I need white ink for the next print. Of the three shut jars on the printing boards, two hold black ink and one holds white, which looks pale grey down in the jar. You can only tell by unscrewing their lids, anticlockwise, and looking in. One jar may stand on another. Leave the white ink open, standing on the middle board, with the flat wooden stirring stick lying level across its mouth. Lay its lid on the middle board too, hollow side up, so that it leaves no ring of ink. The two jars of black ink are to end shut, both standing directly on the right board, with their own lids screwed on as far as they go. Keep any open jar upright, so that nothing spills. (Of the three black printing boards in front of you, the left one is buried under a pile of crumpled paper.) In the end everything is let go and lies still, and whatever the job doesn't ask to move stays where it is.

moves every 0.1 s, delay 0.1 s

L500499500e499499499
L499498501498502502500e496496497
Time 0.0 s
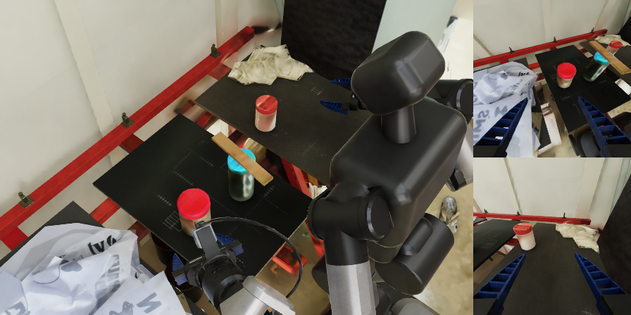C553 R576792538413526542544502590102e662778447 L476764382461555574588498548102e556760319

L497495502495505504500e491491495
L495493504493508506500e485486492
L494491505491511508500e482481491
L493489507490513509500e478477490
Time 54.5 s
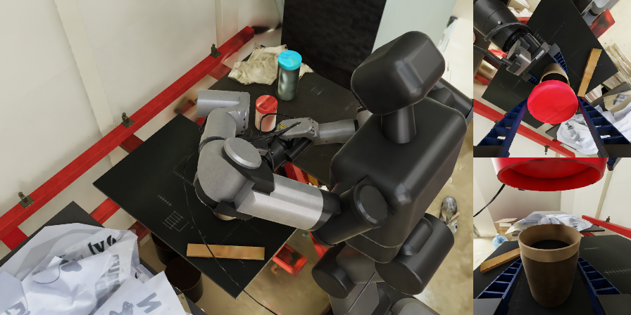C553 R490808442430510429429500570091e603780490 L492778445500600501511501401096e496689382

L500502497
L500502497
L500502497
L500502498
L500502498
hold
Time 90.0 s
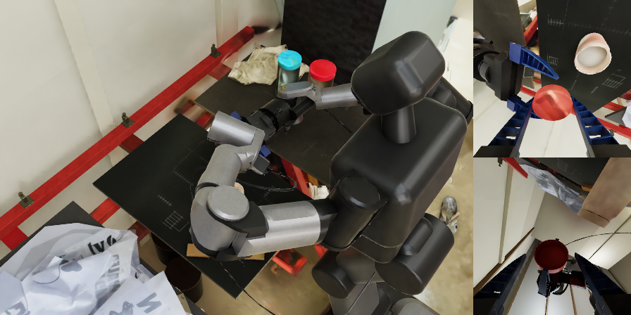C553 R495773461433489426564542436101e605765511 L493775460490587548451537421073e492700363

R496500495
R497500496
R496500496
R496500495
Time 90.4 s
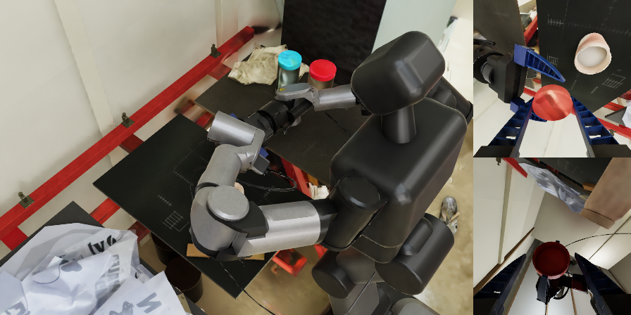C553 R493772459433489426564542436101e603765510 L493775460490587548451537421073e492700363

R496501495
R496501495
R496500495
R498501498501500500460
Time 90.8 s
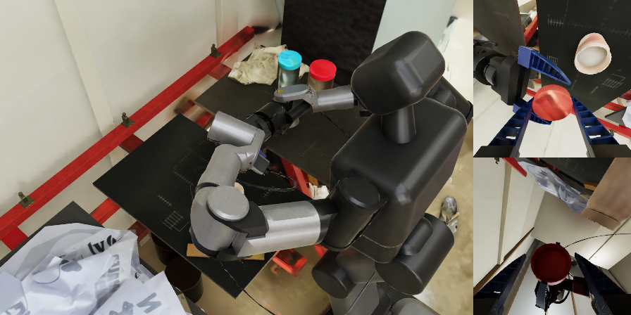C553 R491772457433489426564541436101e602765509 L493775460490587548451537421073e492700363

R500501499501500500460
R500501500500500500460
R500501501500500500460
R500501500500500500460
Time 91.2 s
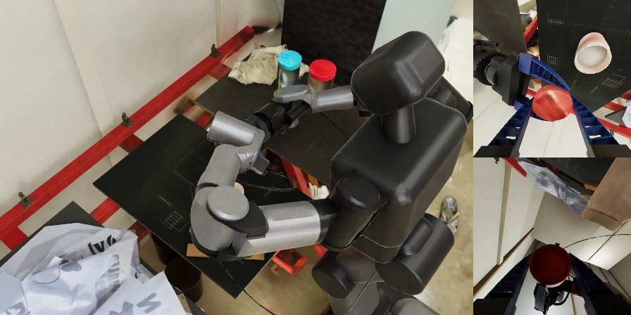C553 R491772457433490426565542436075e602765509 L493775460490587548451538421073e492700363

R500500501500500500460
hold
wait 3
L501500500499500501529
L501500500499500501529
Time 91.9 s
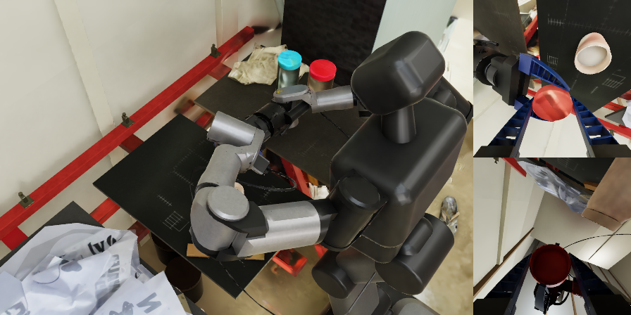C553 R491772457434489426565542436075e602765509 L493775460490587548451537421075e492700363

L500500500500500500525
L499499501501500500507
hold
hold
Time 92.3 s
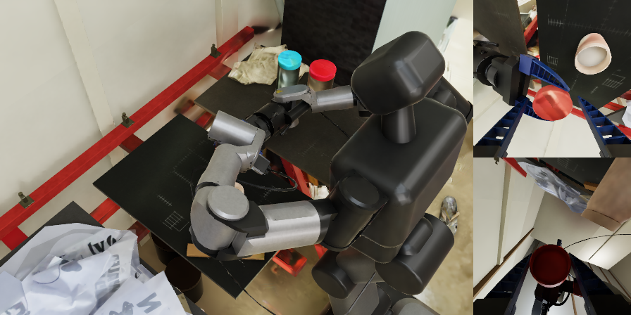C553 R491772457433490426565542436075e602765509 L493775460490587548451537421101e492700363

hold
L501488493
L503476486
L504458481
L505449476
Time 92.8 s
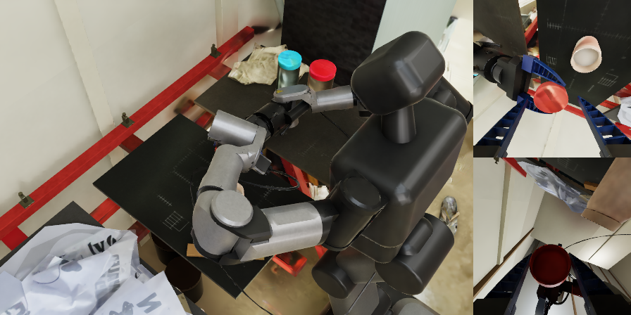C553 R491772457434489426565542436075e602765509 L494769456490588547451537421101e494699359

L503465487
L501487498
hold
hold
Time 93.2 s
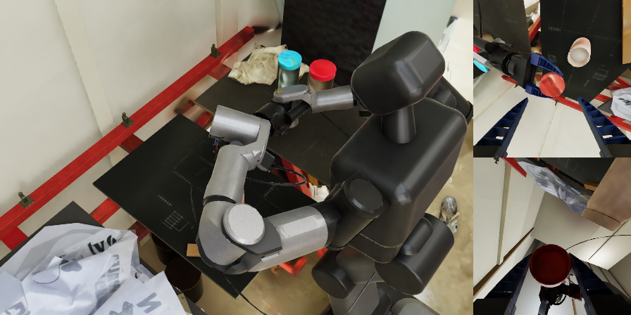C553 R491772457434489426565542436075e602765509 L495758451490587547451537421101e497696352

hold
R500500500516502517490
R500500500531505535490
R500499500535506540490
R500501500534506540490
R500499500534505540490
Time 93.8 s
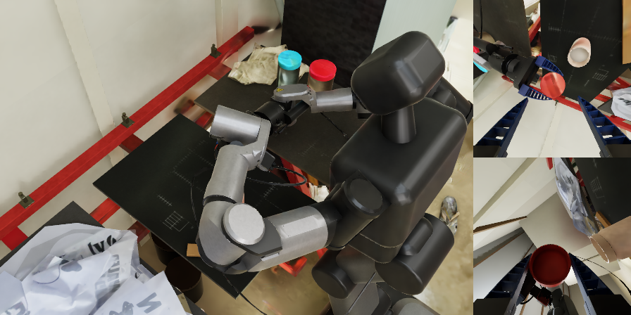C553 R491773457433490426528589463075e602767507 L495758451490587548451537421101e497696352

R500500500534505539490
R500499501535506540490
R501498500535505540490e502512487
R501498499534505540490e502512486
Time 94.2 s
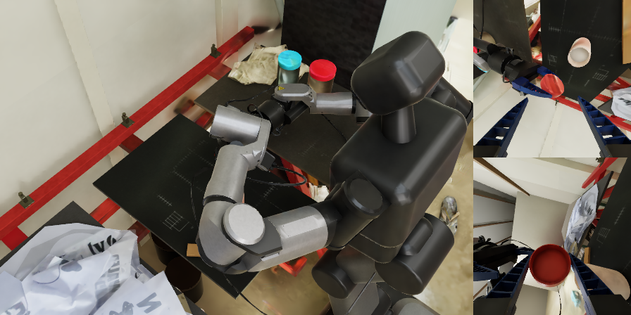C553 R491773457434491426469594516075e602770504 L495758451490587548451537421101e497696352

R500497500533506540490
R501513504526502524490
R501526508518499509490
R500533511517498503490
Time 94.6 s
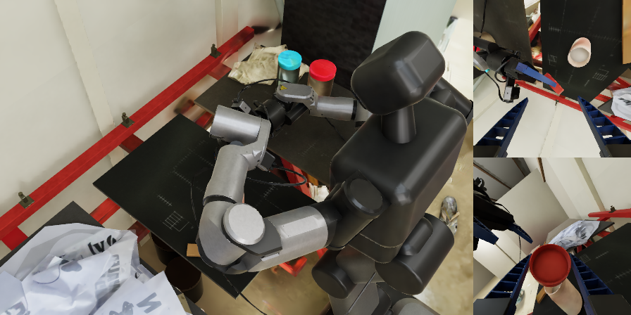C553 R491776458434493425435556552075e602772500 L495758451490587548451537421101e497696352

R500534511518498503490
R501534511518498503490
R501535510517498502490
R501534510517498502490
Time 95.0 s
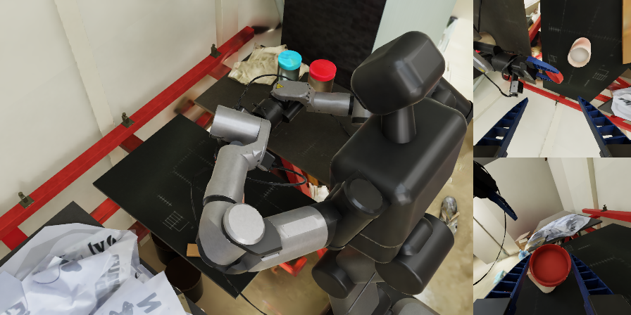C553 R491789462436509424432537563075e599770502 L495758451490587548451537421101e497696352

R501534510517498503490
R501534511518498503490
R501535511518498503490
R501535511517498503490
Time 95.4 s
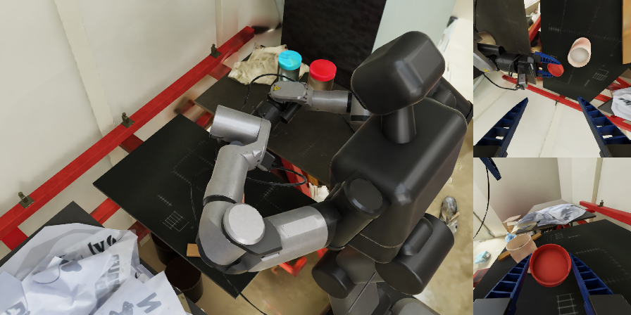C553 R491804467437527427428514568075e597768503 L495758451490587548451537421101e497696352

R501537511517499503490
R500534506511499501490
R501532501504499500490
R502524498
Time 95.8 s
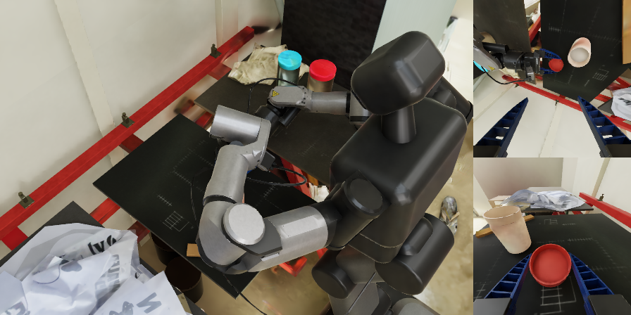C553 R490816471437537432427500568075e596768503 L495758451490587548451537421101e497696352

R501514498
R500505499499500499528
R500502499499500499528
R501500499500500500523
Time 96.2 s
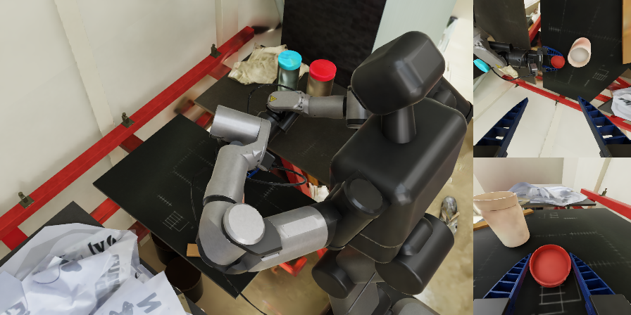C553 R491821471437538432427500568096e594768500 L495758451490587548451537421101e497696352

R501500498500500500506
hold
R502503500
R502503500
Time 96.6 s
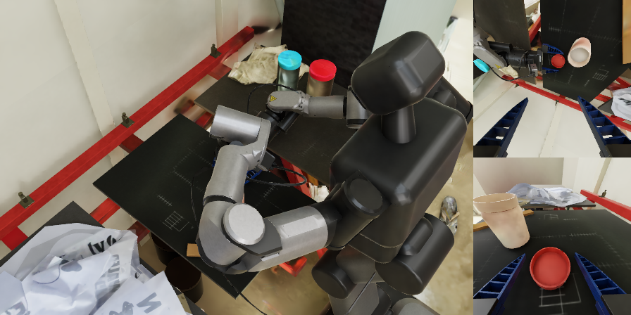C553 R490821471437537432427500568101e594768501 L495758451490587548451537421101e497696352

R503492501
R504482503
R507470508
R510464510
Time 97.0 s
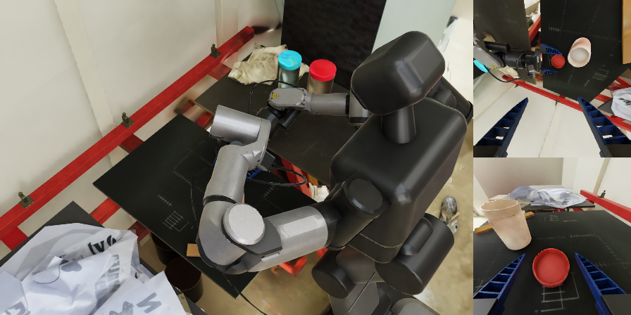C553 R492814472437538432427501568101e598767504 L495758451490587548451537421101e497696352

R511457513
R511454513
R507471508
R502489503
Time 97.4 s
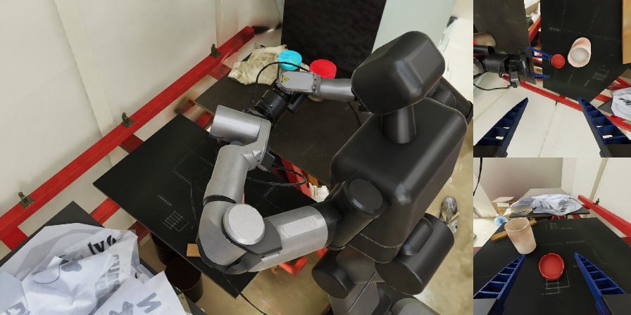C553 R496799477437538432427500568101e604764511 L495758451490587548451537421101e497696352

hold
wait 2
L495514489496496498500e499503499
L486549460486487493500e498510494
L482586423475477488500e498518489
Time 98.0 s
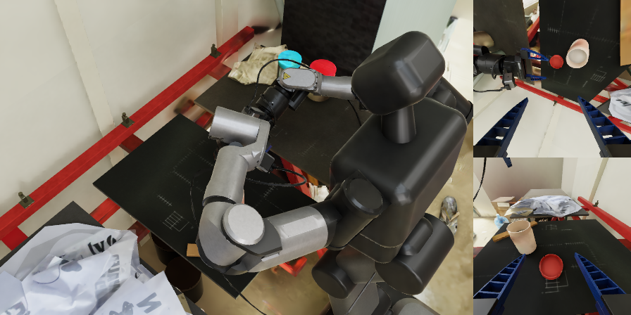C553 R496799476437538432427500568101e605764512 L494762448490589543456535418101e497697351

L490601396469473485500e499521484
L503587394471475486500e501519483
L509556423479483491500e502512488
L507524465490493496500e501505495
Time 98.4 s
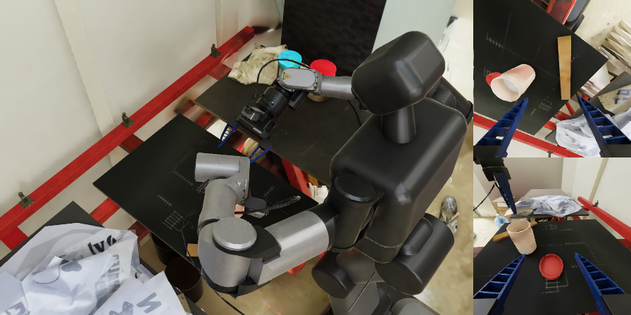C553 R496799476437538432427500568101e605764512 L491796412498600505491505401101e497704347

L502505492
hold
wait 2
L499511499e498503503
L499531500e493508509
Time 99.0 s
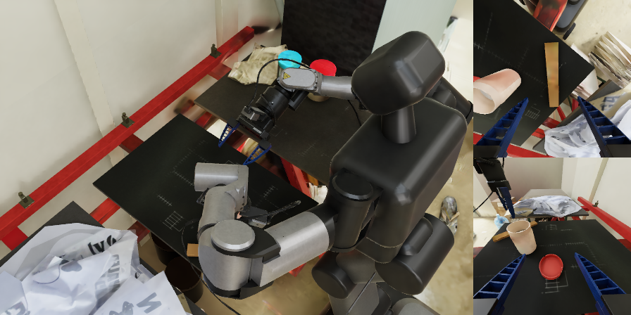C553 R496799476437538432427500568101e605764512 L491801407500600500494500400101e496705347

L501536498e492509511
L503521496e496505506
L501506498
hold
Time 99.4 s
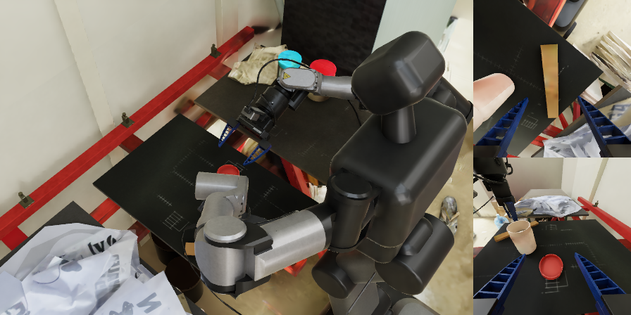C553 R496799476437538432427500568101e605764512 L492809406500600500494500400101e495707349

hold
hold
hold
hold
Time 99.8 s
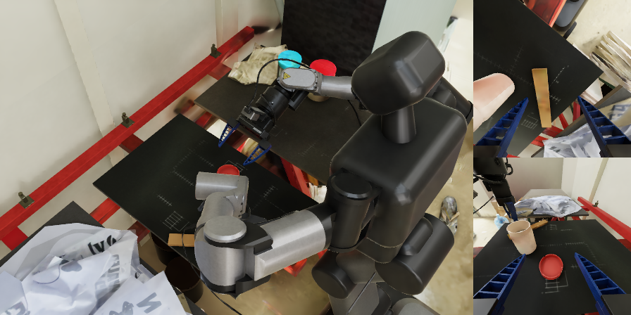C553 R496799476437538432427500568101e605764512 L492810406500600500494500400101e495707349

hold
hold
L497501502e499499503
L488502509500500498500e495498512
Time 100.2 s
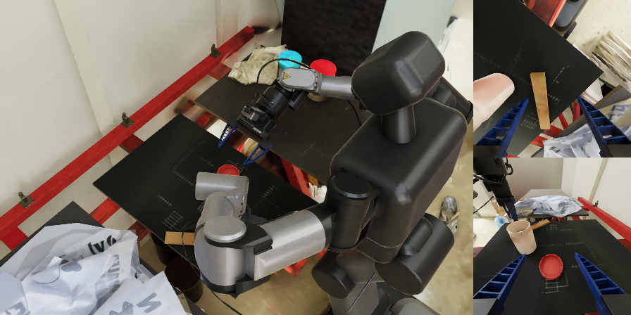C553 R496799476437538432427500568101e605764512 L492810406500600500494500400101e494707350

L476502518e492495523
L464500522e492492529
L462496520500499502500e494489528
L471494514500499503500e497491519
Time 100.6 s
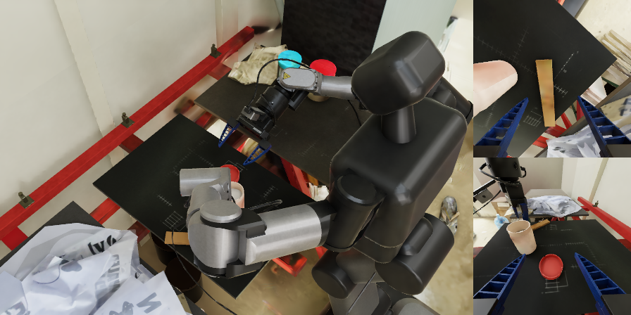C553 R496799476437538432427500568101e605764512 L482811412502600500494500400101e492706358

L487496507e499495508
L497499502
hold
hold
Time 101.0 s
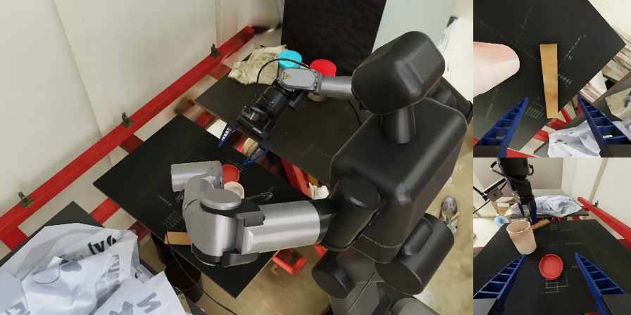C553 R496799476437538432427500568101e605764512 L476810415500600499495499400101e491704362

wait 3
L499505502501500500462
L499511502501500500462
L499515500499500500475
L499516500499500500493
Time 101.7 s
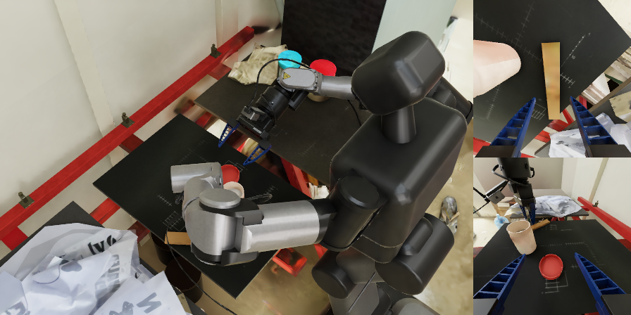C553 R496799476437538432427500568101e605764512 L476813416500600500495500400065e490705363

L500513500
L500513498
L500514498
L500516498
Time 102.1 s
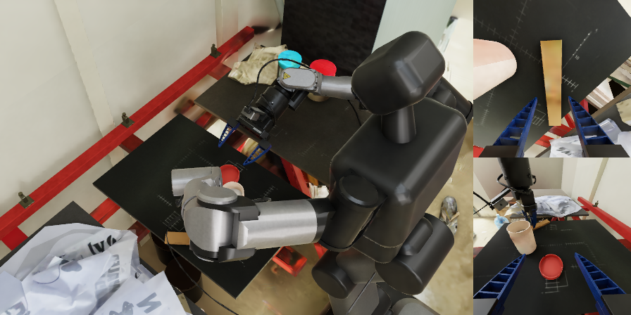C553 R496799476437538432427500568101e605764512 L476817417500600501494500400064e489707366

L501511498
L501510498
L500511499
L500508498499500500460
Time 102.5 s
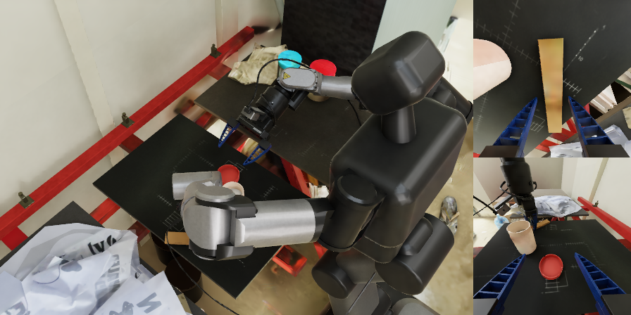C553 R496799476437538432427500568101e605764512 L476822417500600500494500400064e489709367

L500503498500500500460
L500501499500500500460
L501501498500500500465
L501501498499500500465
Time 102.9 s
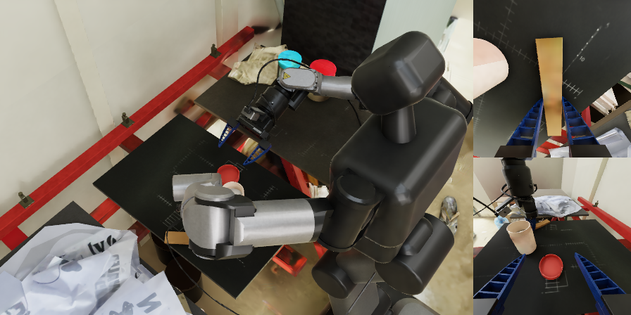C553 R496799476437538432427500568101e605764512 L476823416500600501494500400036e488710368

L501501499499500500465
L501495499
L501489499
L500468500
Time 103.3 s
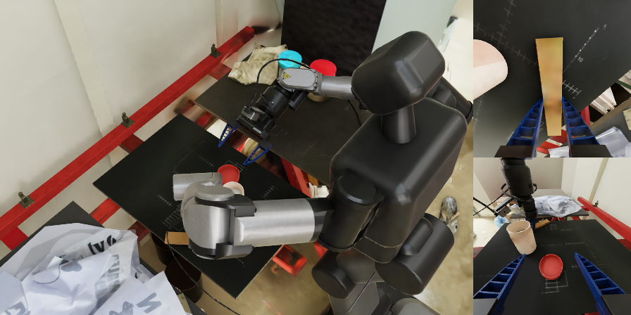C553 R496799476437538432427500568101e605764512 L476822416500600499494499400036e489709367

L499451502
L498442504
L499442504
L499442504
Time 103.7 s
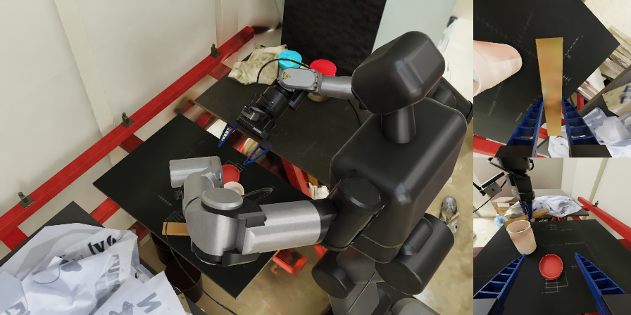C553 R496799476437538432427500568101e605764512 L476804415500600498495498400036e492702361

L499442504
L499465503
L498488503
hold
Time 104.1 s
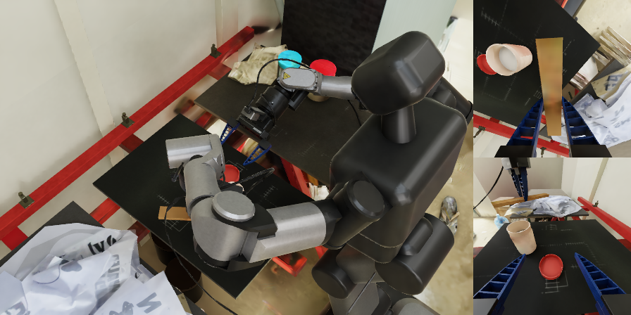C553 R496799476437538432427500568101e605764512 L476787416500600500494500400036e495697358

hold
L505499509e499498506
L518500532501500500490e495494525
L535501555e494489546
L548503561e497486558
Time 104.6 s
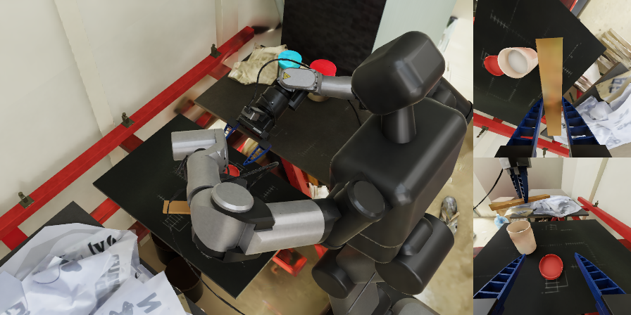C553 R496799476437538432427500568101e605764512 L481787424500600500496500400036e494696363

L549504551e502487555
L535504531e504491537
L515502511e503496516
L503500501
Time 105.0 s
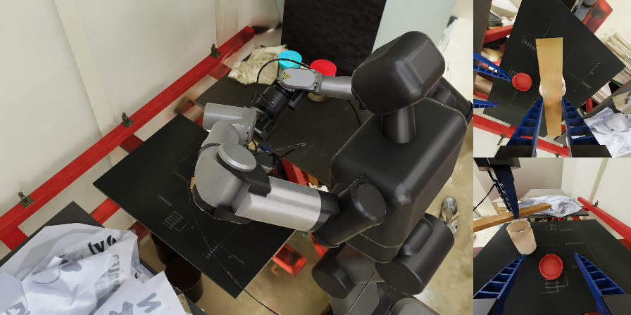C553 R496799476437538432427500568101e605764512 L497788442500600500494500400036e494692381

hold
hold
hold
L501506500
L501512500
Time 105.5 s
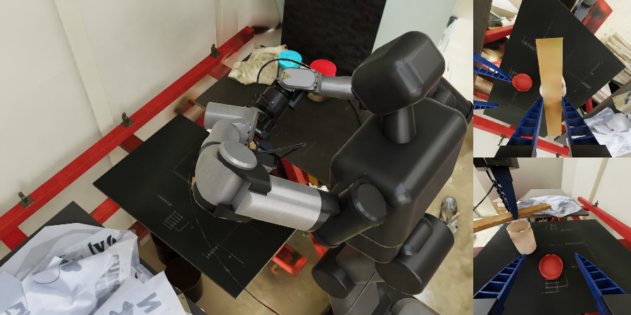C553 R496799476437538432427500568101e605764512 L497788442499600501494501400036e494692382

L501516499
L500514499
L500512499
L500511499
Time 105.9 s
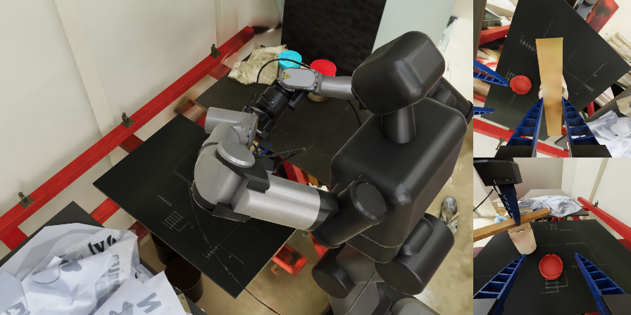C553 R496799476437538432427500568101e605764512 L497793442499600501494501400036e494693383

L500507499499500499522
L500503499499500499522
L500501500500499500519
hold
